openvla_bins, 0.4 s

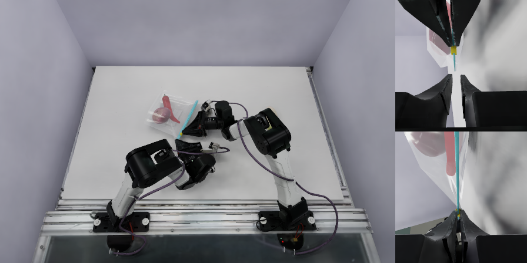R -54 -3 1071, -96 3 28, 25 57 79, 6. L -78 46 1043, -24 -73 64, 19 61 77, 13. Camera 967, 0 -50 -86

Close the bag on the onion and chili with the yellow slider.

128 128 128 128 128 128 0 128 127 128 128 128 127 34
